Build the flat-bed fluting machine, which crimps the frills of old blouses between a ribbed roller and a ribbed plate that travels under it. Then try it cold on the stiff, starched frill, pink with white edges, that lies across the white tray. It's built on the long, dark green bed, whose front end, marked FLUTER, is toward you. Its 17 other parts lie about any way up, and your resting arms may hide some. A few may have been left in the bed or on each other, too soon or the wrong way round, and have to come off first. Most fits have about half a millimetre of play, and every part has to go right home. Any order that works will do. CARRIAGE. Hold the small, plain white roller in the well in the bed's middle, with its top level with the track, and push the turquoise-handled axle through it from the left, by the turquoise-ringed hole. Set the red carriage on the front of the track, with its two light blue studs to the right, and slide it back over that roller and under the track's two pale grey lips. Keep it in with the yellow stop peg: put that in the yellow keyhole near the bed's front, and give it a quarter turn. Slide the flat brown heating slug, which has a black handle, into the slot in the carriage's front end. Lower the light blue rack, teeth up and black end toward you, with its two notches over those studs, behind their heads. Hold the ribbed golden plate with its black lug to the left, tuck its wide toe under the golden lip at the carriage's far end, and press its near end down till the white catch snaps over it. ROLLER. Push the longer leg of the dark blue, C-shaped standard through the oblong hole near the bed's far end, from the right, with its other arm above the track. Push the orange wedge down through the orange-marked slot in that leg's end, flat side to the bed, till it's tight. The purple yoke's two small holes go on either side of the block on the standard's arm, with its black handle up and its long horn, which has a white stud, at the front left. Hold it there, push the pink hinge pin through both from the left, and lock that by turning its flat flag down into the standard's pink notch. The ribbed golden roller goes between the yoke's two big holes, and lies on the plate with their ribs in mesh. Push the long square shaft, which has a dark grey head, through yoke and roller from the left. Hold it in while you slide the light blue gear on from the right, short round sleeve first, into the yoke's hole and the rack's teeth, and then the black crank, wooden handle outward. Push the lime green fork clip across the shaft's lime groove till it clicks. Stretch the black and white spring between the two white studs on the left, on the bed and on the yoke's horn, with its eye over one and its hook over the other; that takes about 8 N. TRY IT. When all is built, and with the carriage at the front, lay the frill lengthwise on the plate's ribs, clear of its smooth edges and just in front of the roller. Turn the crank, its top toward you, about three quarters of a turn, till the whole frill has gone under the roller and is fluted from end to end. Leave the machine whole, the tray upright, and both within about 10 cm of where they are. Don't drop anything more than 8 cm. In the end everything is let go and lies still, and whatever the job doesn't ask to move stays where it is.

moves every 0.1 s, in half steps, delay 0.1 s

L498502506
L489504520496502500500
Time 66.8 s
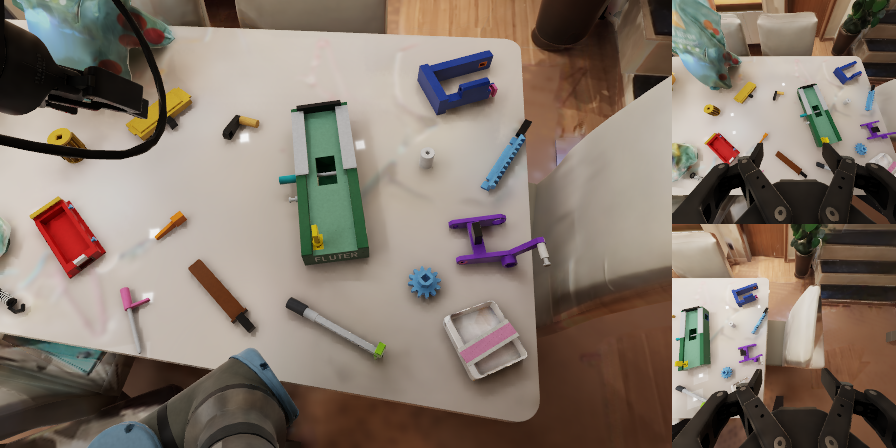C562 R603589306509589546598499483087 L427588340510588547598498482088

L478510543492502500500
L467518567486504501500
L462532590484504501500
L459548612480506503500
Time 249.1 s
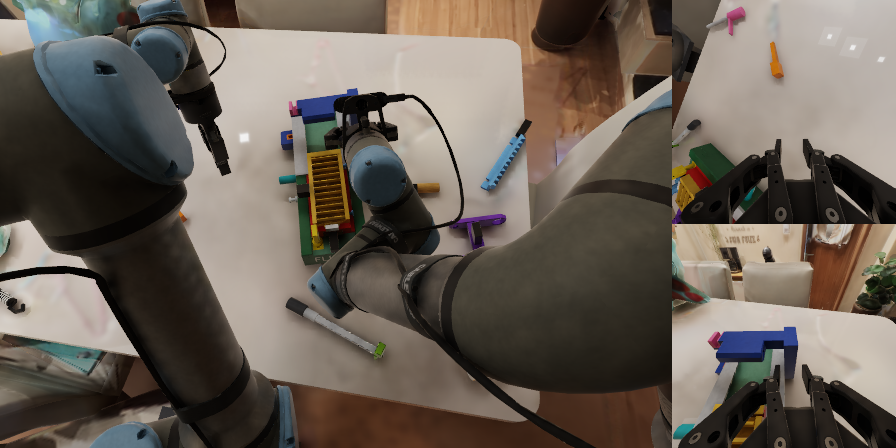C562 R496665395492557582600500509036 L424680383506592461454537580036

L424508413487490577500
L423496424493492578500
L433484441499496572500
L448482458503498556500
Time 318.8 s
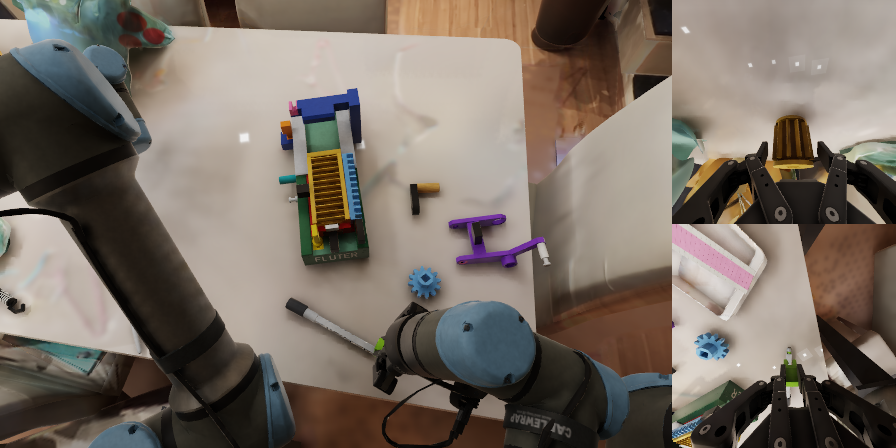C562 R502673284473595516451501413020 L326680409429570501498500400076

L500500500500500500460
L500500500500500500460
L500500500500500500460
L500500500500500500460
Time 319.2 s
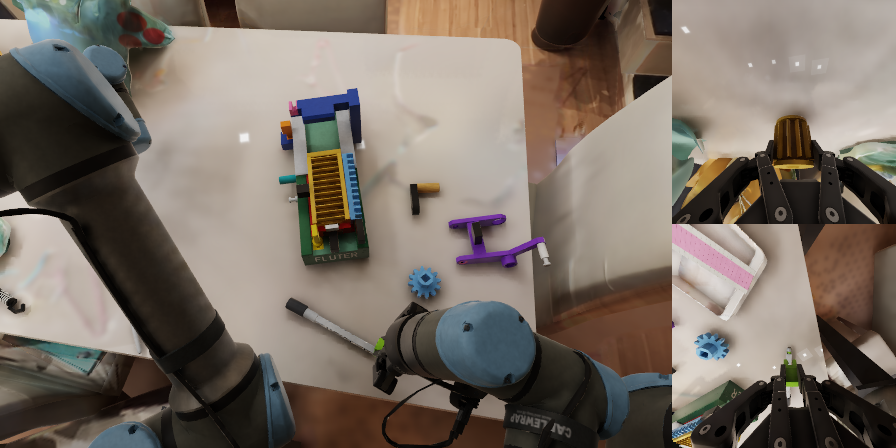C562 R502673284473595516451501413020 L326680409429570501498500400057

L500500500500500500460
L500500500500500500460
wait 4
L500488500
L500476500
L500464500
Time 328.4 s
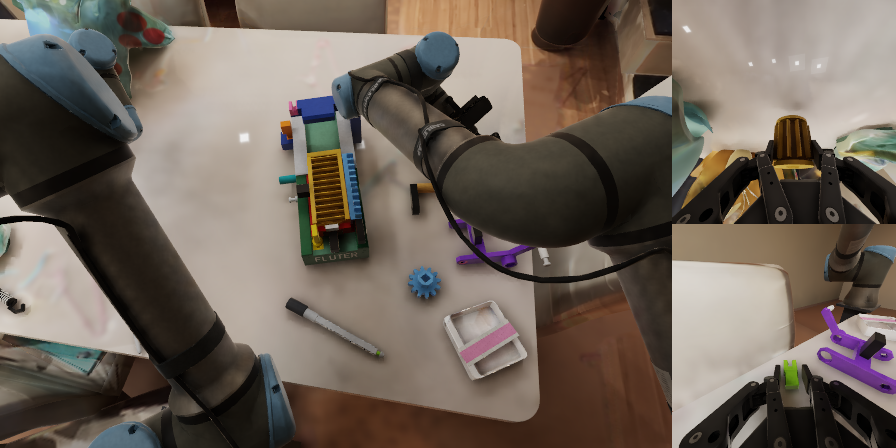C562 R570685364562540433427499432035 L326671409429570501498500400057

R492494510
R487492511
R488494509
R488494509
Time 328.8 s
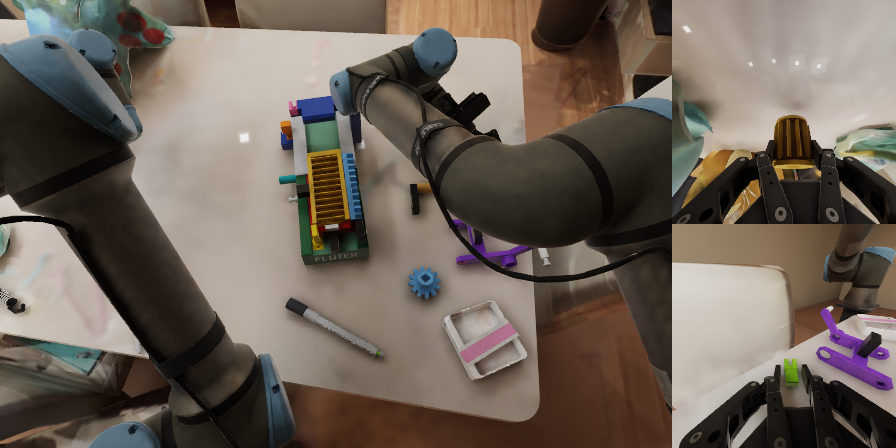C562 R568684365562541433427499432035 L326671409429570501498500400057

R490496510
R492496508
R494496506
R494496506
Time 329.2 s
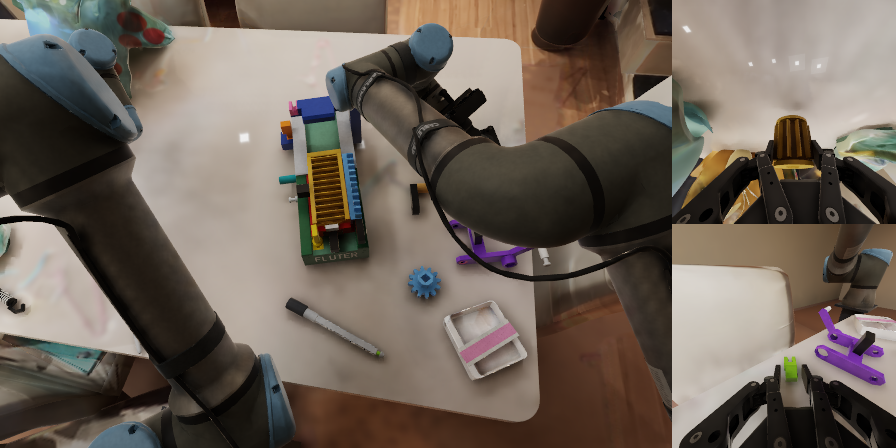C562 R567683367562541433427499432035 L326671409429570501498500400057

R492498506
R492498506
R492498504
R494496504
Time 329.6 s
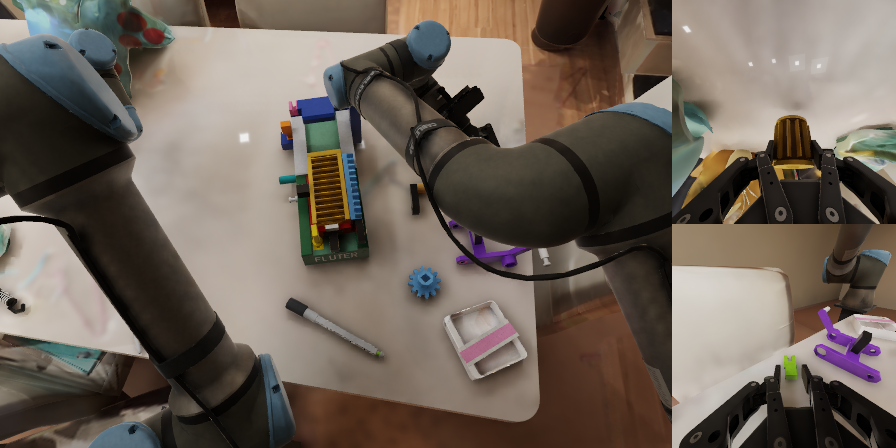C562 R566682368562541433427499432035 L326671409429570501498500400057

R494498504
R496498504
R496498504
R496498504
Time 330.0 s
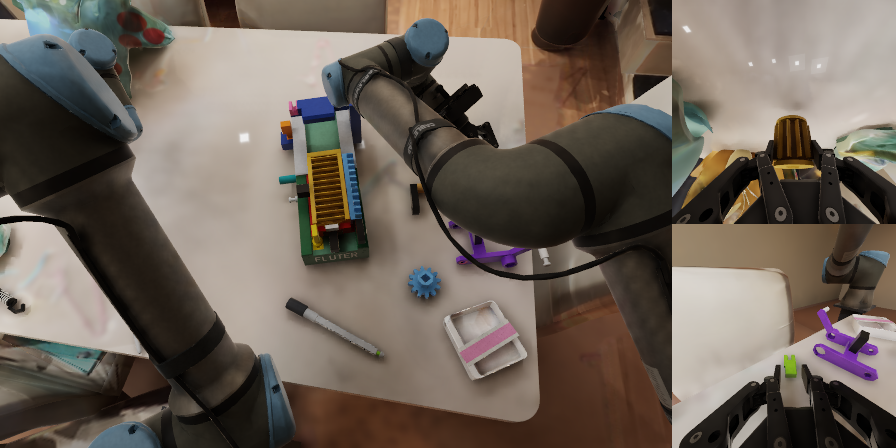C562 R565682368562541433427499432035 L326671409429570501498500400057

R494498504
R494498504
R494498504
R496498504
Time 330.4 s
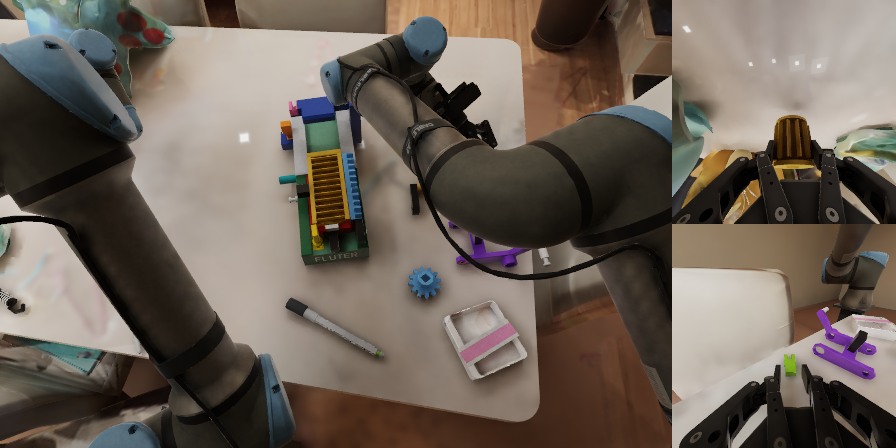C562 R565681369562541433427499432035 L326671409429570501498500400057

R494498502
R494498502
R496500502
hold
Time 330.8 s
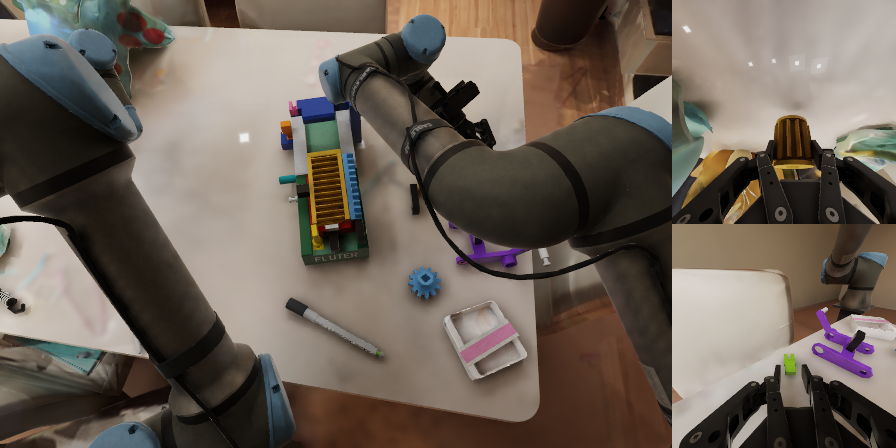C562 R564681370562541433427499432035 L326671409429570501498500400057

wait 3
R496498498502502500500
R490494492510506500500
R483486483522512501500
R473476473532518501500
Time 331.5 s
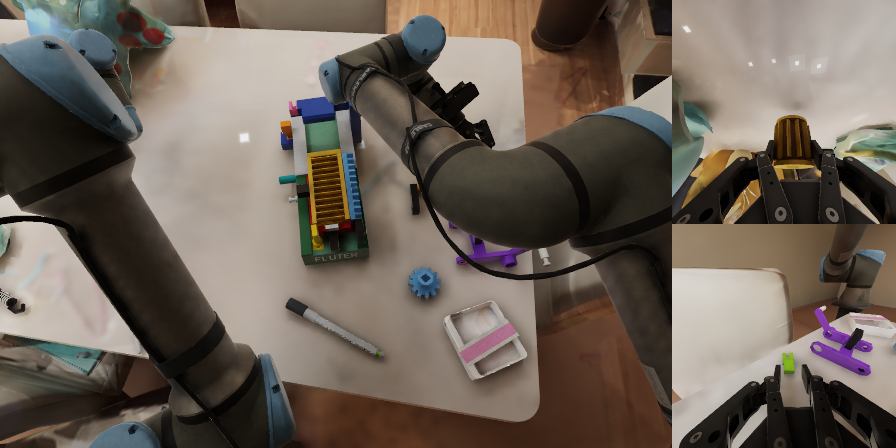C562 R563681369561543433425502434035 L326671409429570501498500400057

R468472465540524502500
R464470454546530502500
R462468446550534504500
R463466436550536506500
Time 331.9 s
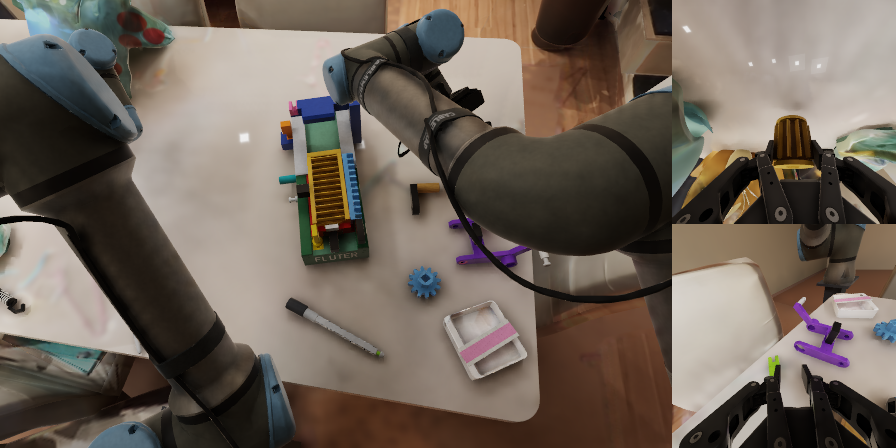C562 R557677362550559437416516448035 L326671409429570501498500400057

R463470430548538508500
R467472426544538510500
R471476429540536512500
R477480433536532512500
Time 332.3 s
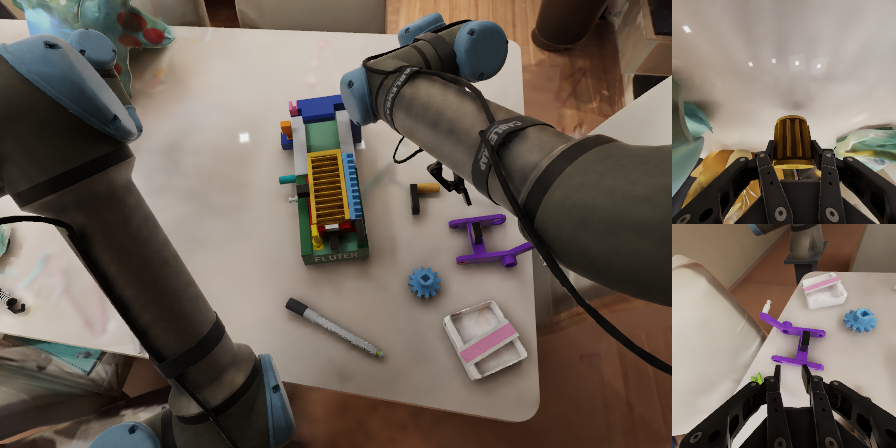C562 R552673351535576446407523472035 L326671409429570501498500400057

R483484441530528511500
R486488453522522509500
R491492470512514507500
R495496486506506502500
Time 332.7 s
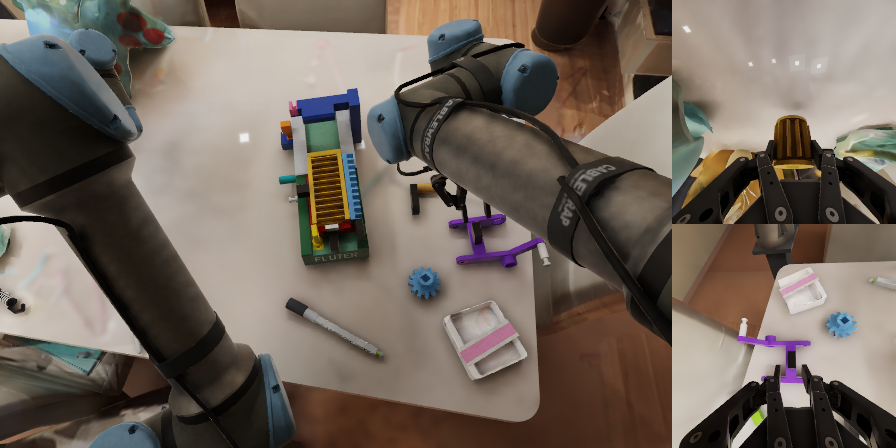C562 R548670340520588457402519495035 L326671409429570501498500400057

R500498496
hold
hold
hold
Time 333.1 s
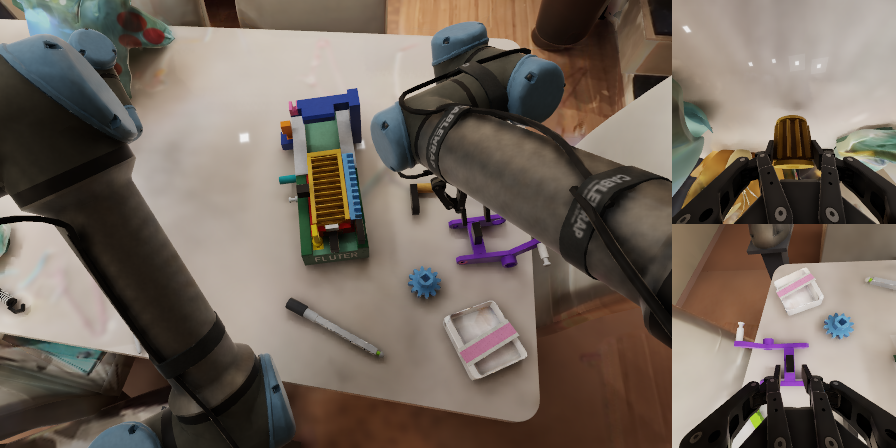C562 R548670339518589458402519497035 L326671409429570501498500400057

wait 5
R502510494
R504520490
R505522488
R504522490
R505524488
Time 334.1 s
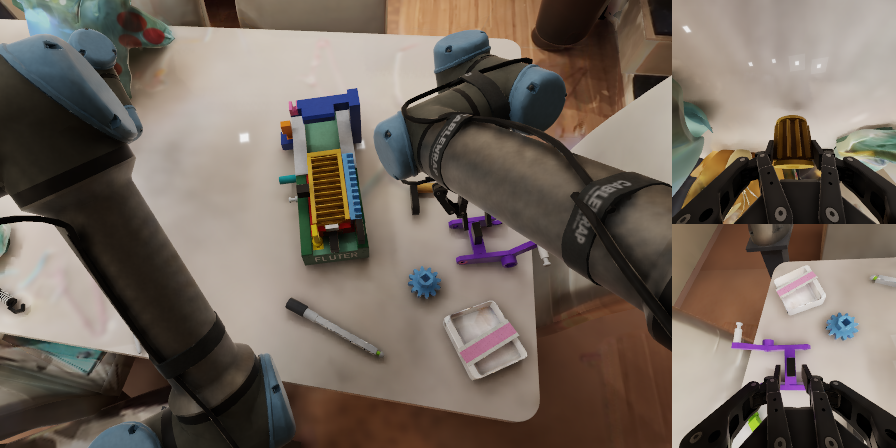C562 R549673337518589458402519497035 L326671409429570501498500400057

R502520490
R502518490
R502518492
R502522490
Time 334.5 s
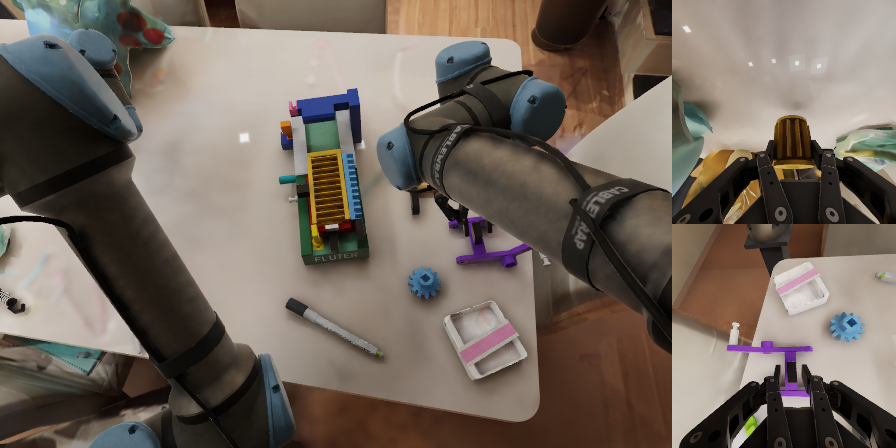C562 R549676336518589458402518497035 L326671409429570501498500400057

R500514494
R500508496
R498502500498498500465
R498502500498498500465
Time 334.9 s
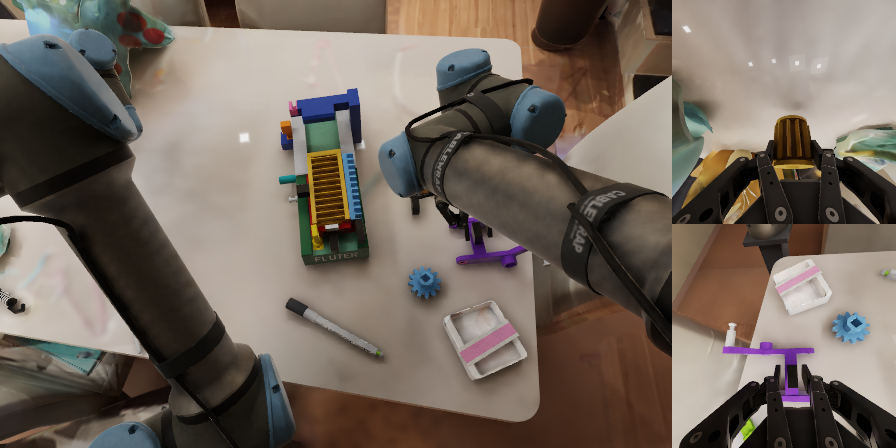C562 R550678335518589458402518497035 L326671409429570501498500400057

R498502500500498500468
R500500500500500500484
R500500500500500500485
R500500500500500500485
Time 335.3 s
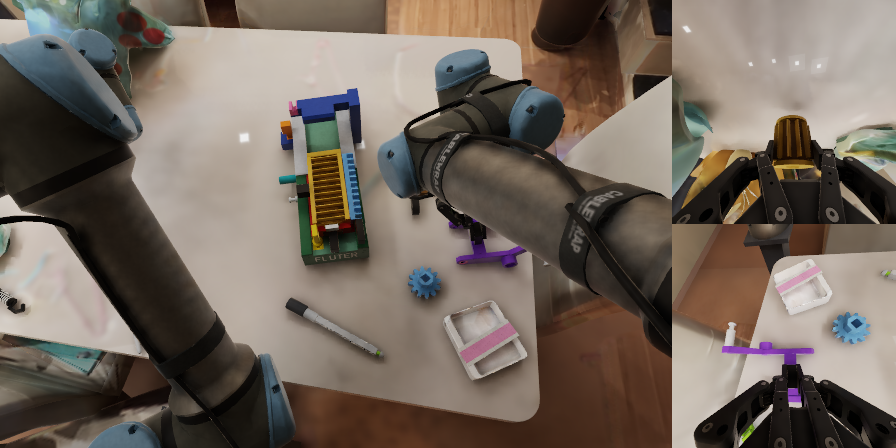C562 R550678335519589458402518496015 L326671409429570501498500400057

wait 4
R500488500
R500476500
R500466500
R500462502
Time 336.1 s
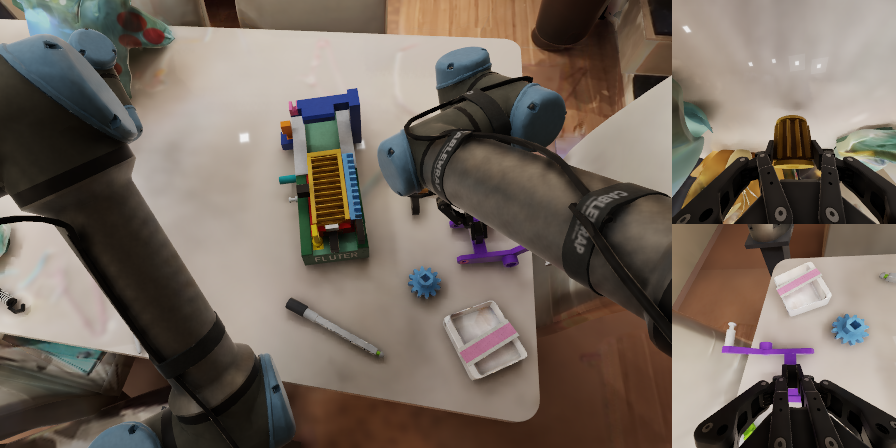C562 R550676334519589458402519496015 L326671409429570501498500400057

R500462502
R500464502
R500478502
R500488502
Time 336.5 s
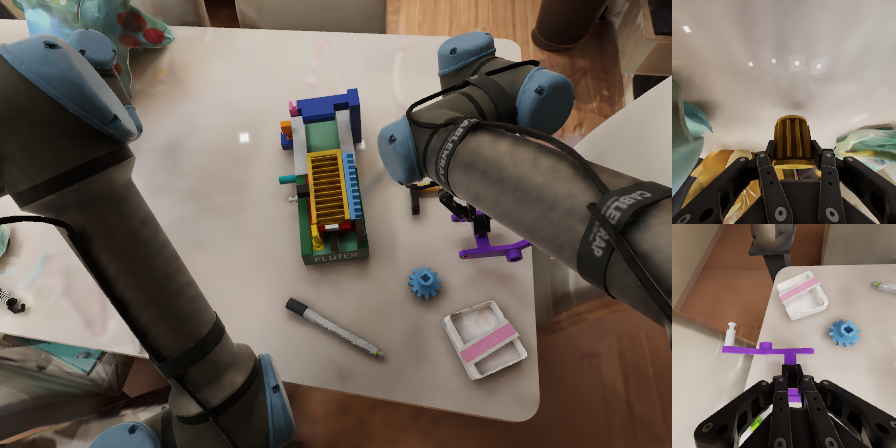C562 R550671334519589458402519496015 L326671409429570501498500400057

R500496500
R500496500
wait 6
L506498502500502498490
L524494507504504492490
L554488510507508482490
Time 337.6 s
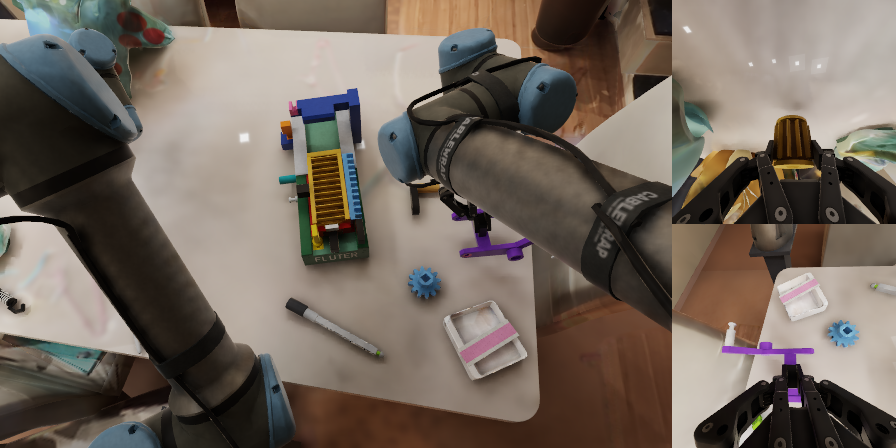C562 R550670334519589458402519496015 L326671409429571502498500400057

L585484514511510472490
L616478511514512465490
L644472508516514457490
L670462498516514451490
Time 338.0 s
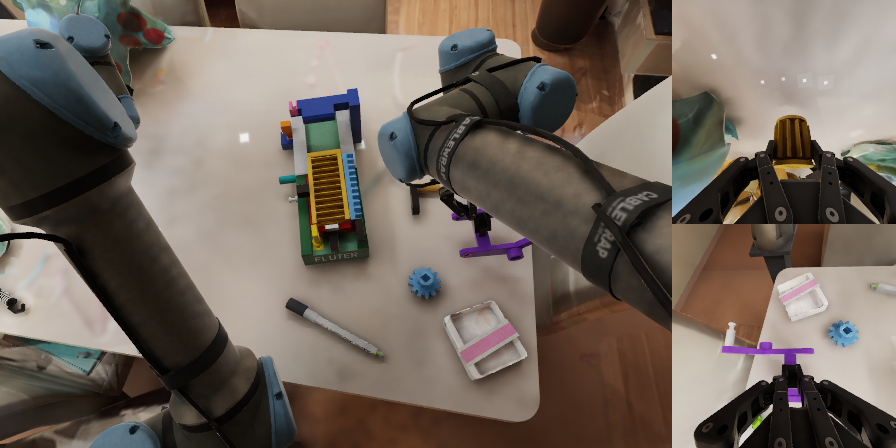C562 R550670335519589458402518496015 L342668411443582511492508401057

L693456489514514447490
L709450473515512443490
L720444462513512441490
L723436446511510438490
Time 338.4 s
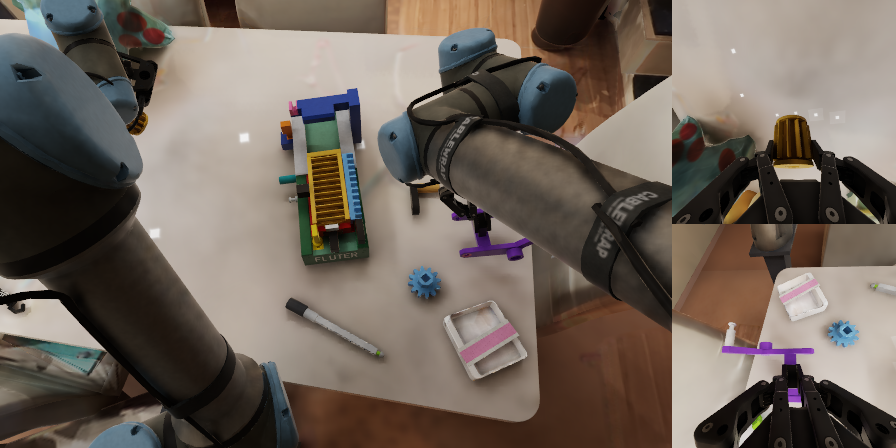C562 R550670335519589458402518496015 L377661408475594523488521403057

L719432438509508440490
L707432429507506442490
L689434428504504446490
L665438431502504452490
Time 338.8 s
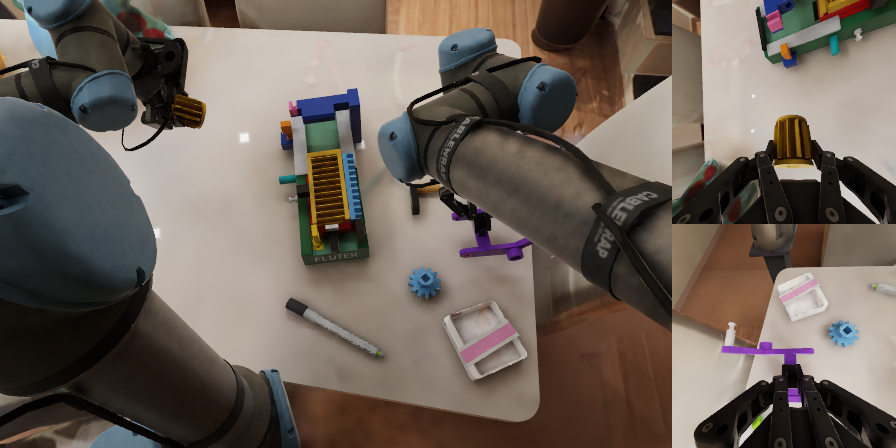C562 R550670335519589458402518496015 L415649397512595528493529405057

L635446438500502460490
L600458450499502470490
L559474469499500482490
L527490487500500492490
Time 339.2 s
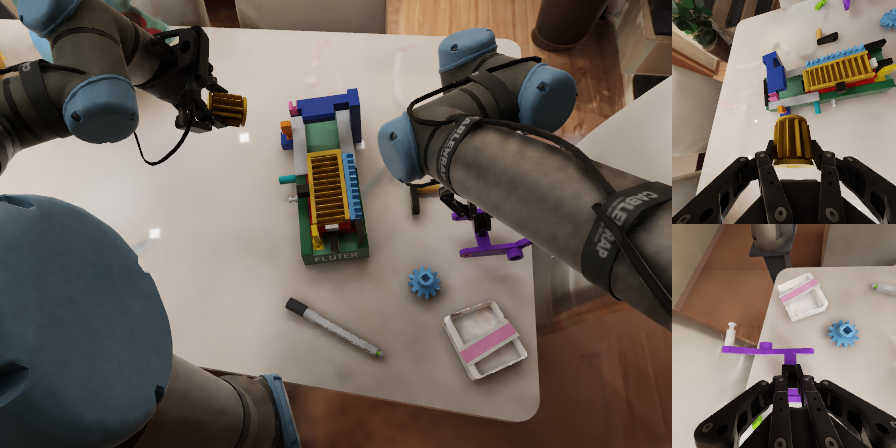C562 R550670335519589458402518496015 L438639387534590528499531405057

L506498496
hold
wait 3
L524516501500500492490
L582552500499502476490
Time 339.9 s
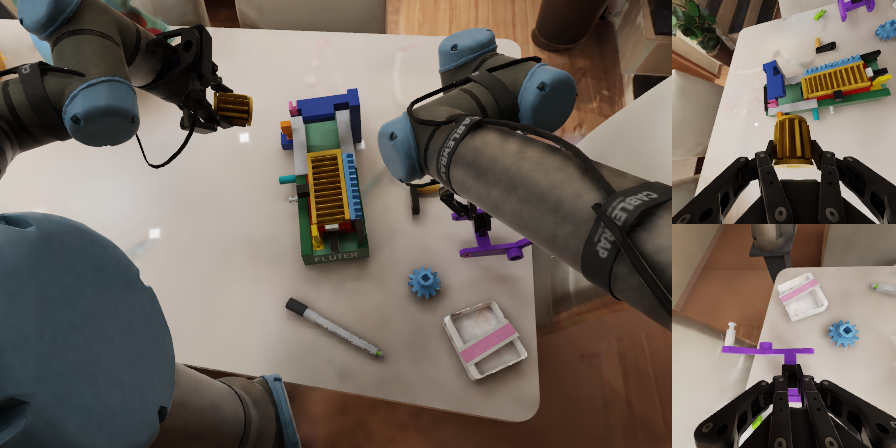C562 R550670335519589458402518496015 L441639386536589529500531405057

L655592489496504454490
L698608469491504442490
L690592452489504441490
L636560454490502460490
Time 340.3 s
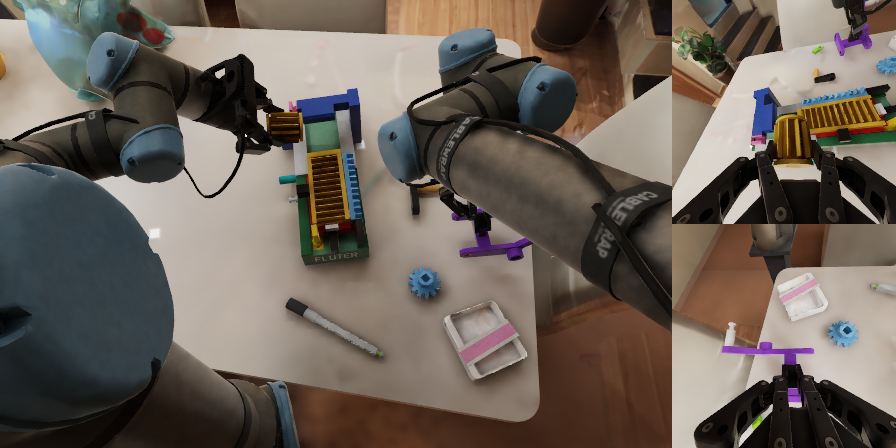C562 R550670335519589458402518496015 L467653383560576525506527404057

L565528473495502480490
L516508493
hold
hold
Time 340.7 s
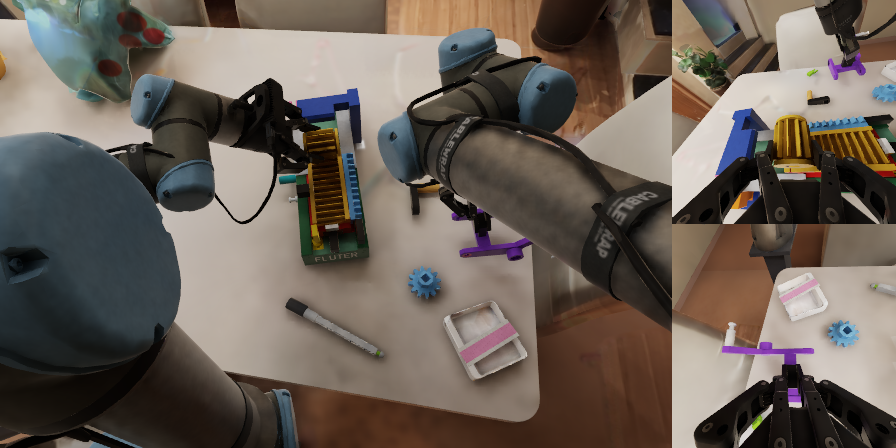C562 R550670335519589458402518496015 L479659378569568522508523403057

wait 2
L500504502
L500508500
L498510500
L498510500500500502490
L498510500
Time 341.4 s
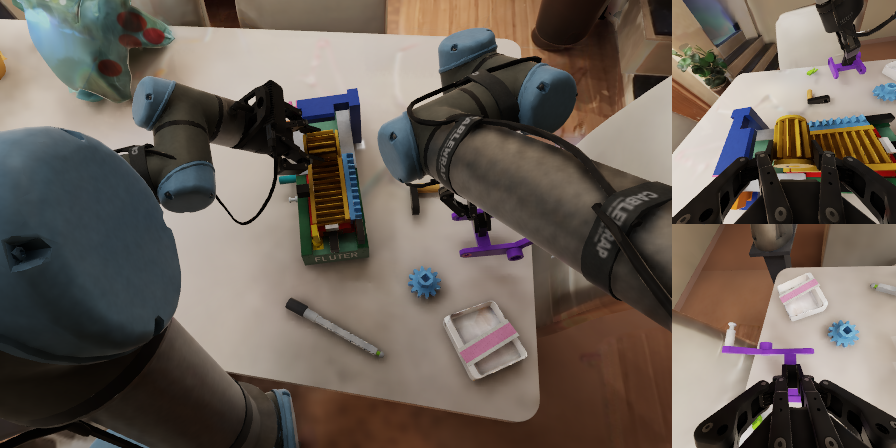C562 R550670335519589458402518496015 L479660378569568522508523403057

L500510500
L500508500
L502508498
L502508498
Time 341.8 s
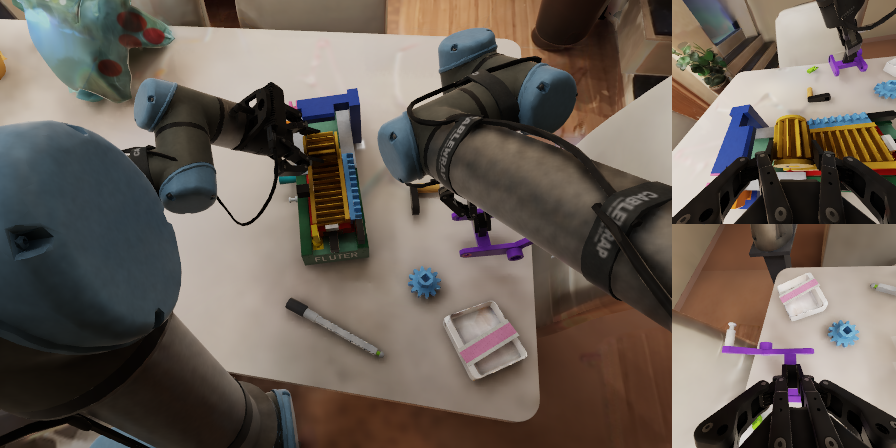C562 R550670335519589458402518496015 L479661378569569522508523403057

L500506498
L500506498
L500504498
L500506500
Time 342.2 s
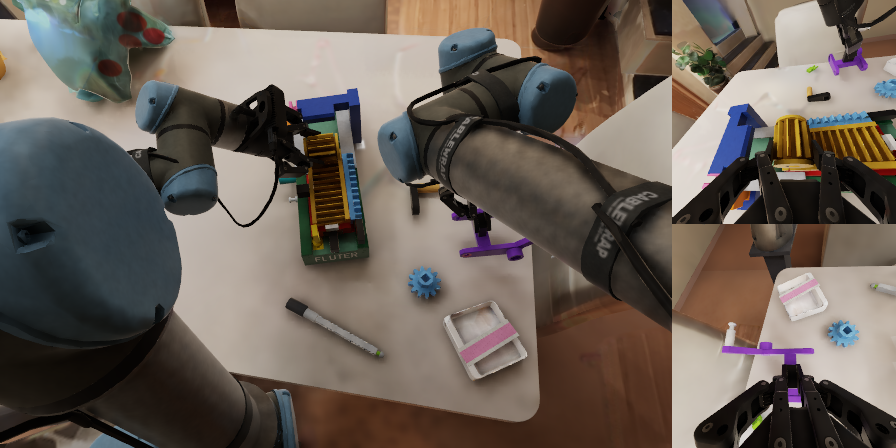C562 R550670335519589458402518496015 L479662378569569522508523403057

L500506500
L500508500
L500506498
L500508498
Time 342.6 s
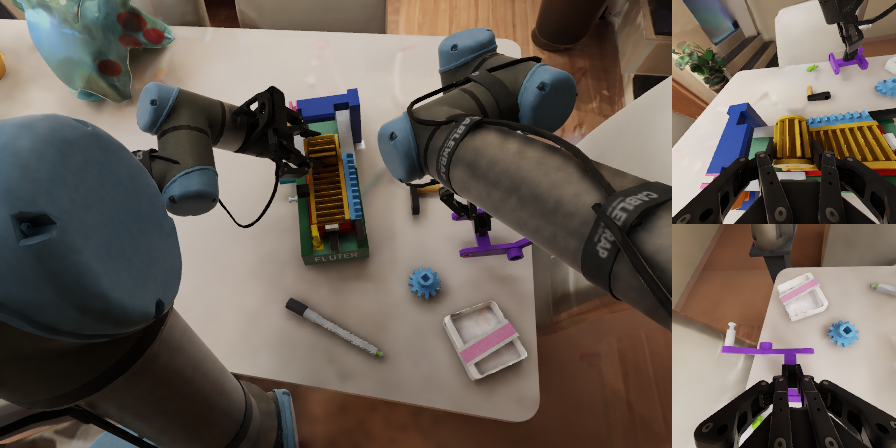C562 R550670335519589458402518496015 L479663378569569522508523403057

L500508498
L500506500
hold
hold
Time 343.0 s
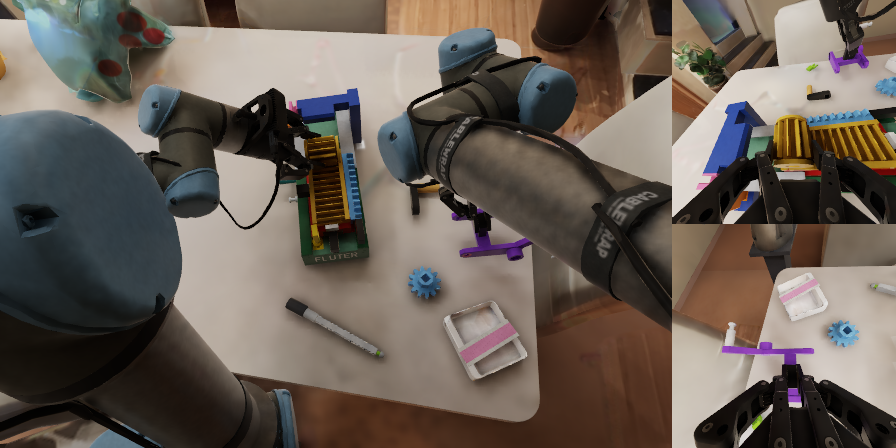C562 R550670335519589458402518496015 L479664378569569522508523403057

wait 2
L500502500498500500514
L500502500498500500512
L500500500498500500512
L500500500500500500509
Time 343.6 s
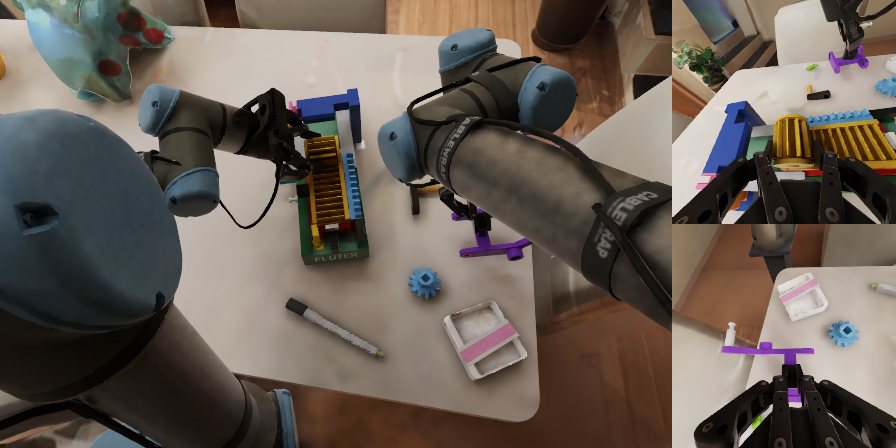C562 R550670335519589458402518496015 L479664378569569522508522403065

L492490496
L484482493
L476476491
L476476493
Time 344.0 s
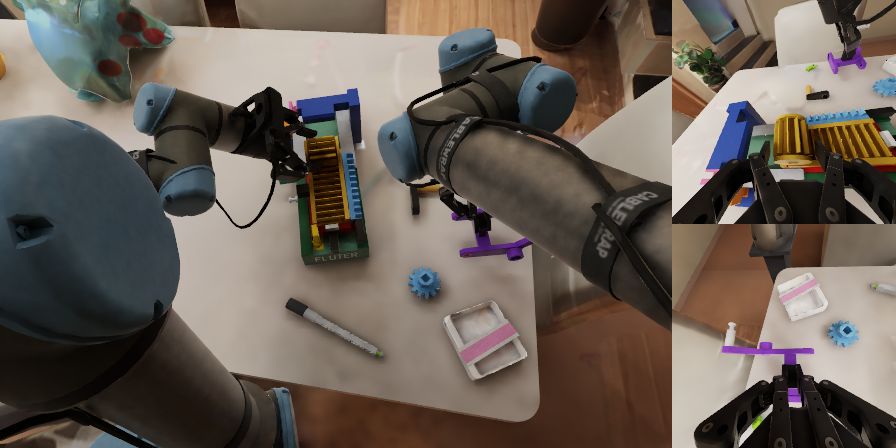C562 R550670335519589458402518496015 L477662378569569522508522403070

L476476493
L476474493
L484482495
L484482497
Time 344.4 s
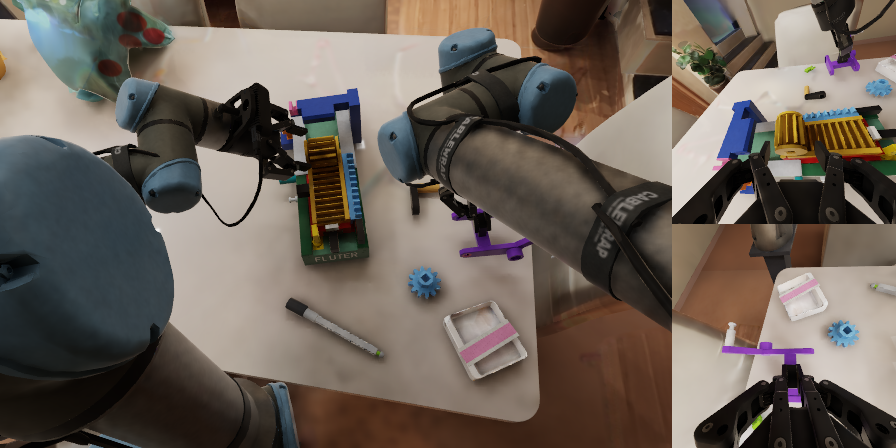C562 R550670335519589458402518496015 L473659376569569522508522403070

L484480495
L476474495
L484482495
L492490500
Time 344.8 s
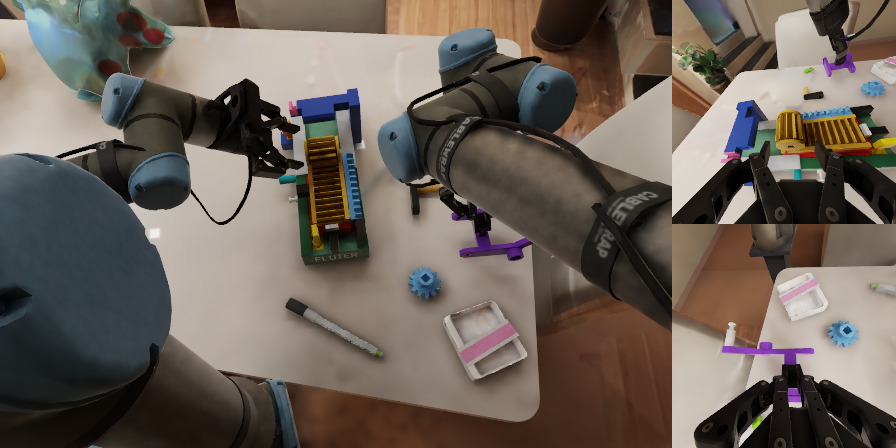C562 R550670335519589458402518496015 L470655375569569522508522403070

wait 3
L496500500
L484510499502502506500
L466522496501506512500
L446536494501510518500
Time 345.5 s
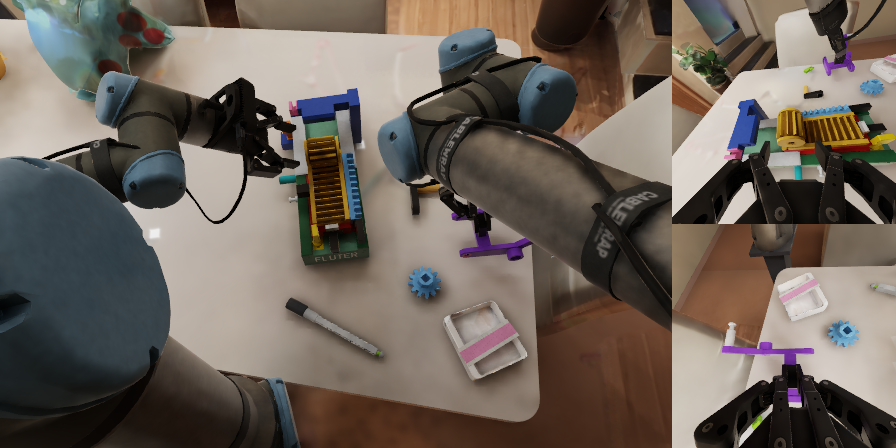C562 R550670335519589458402518496015 L469655375569569522508523403070

L430544489501514522500
L415552484501520526500
L401558476499524528500
L389560467497530530500
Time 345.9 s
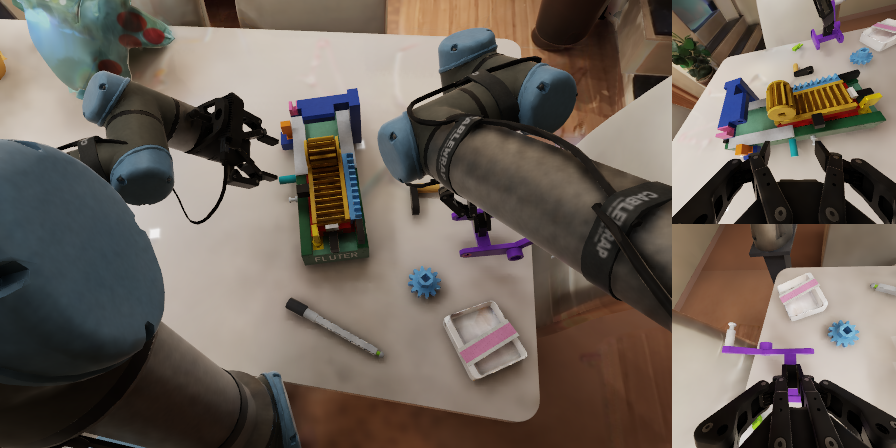C562 R550670335519589458402518496015 L455663373559579516494524403070

L382560457495534530500
L376556446493538530500
L371552436489542528500
L369546426485546525500
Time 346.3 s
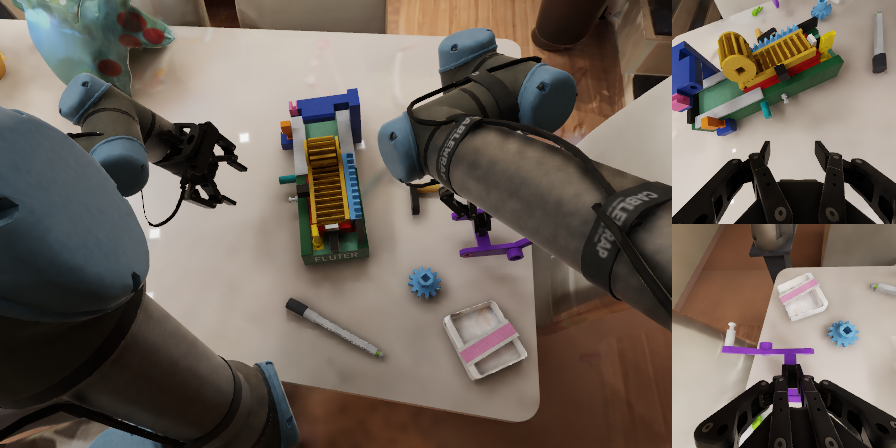C562 R550670335519589458402518496015 L434674365545589502469517406070

L369538420483550521500
L374530414481550517500
L378522410479552511500
L384514407478550507500
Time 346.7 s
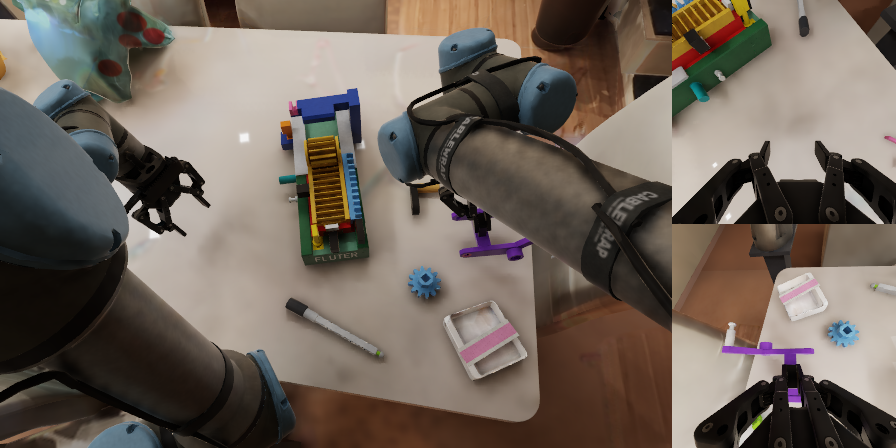C562 R550670335519589458402518496015 L411680350531593480441502419070

L392506409476550501500
L402498414476546499500
L411494420478544495500
L425492427480538493500
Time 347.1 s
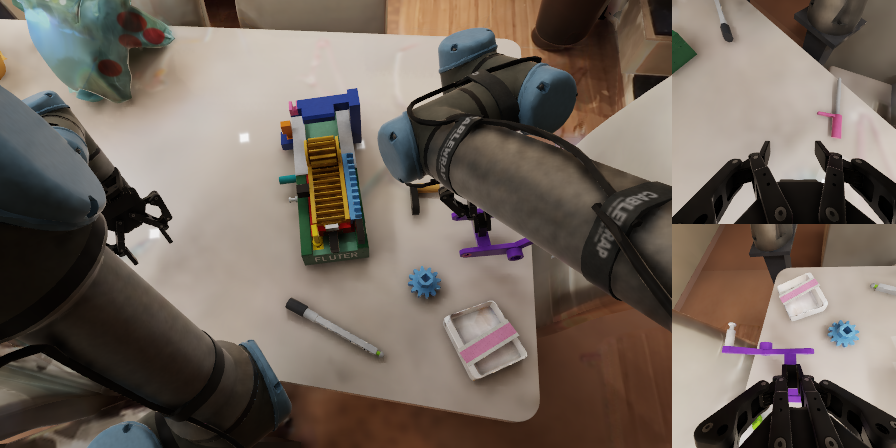C562 R550670335519589458402518496015 L392681334520589459419491441070

L435492437482534491500
L448490450484528493500
L462492462488520493500
L477494477492512496500
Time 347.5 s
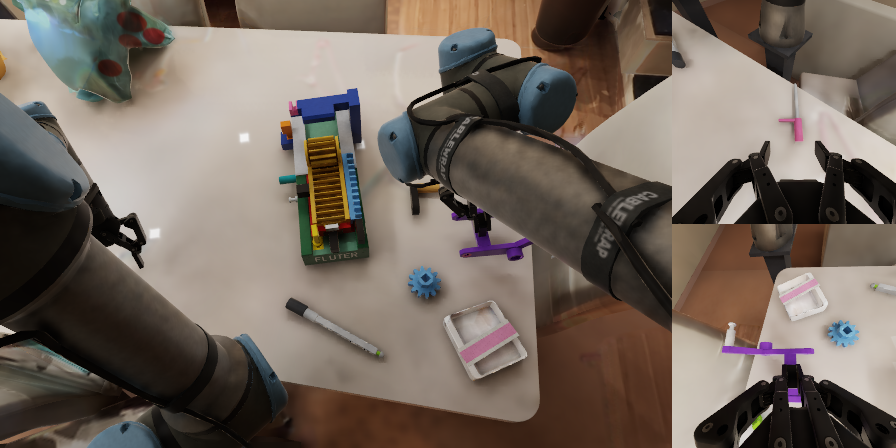C562 R550670335519589458402518496015 L381679324514583447409490460070

L488500489496504498500
hold
hold
hold
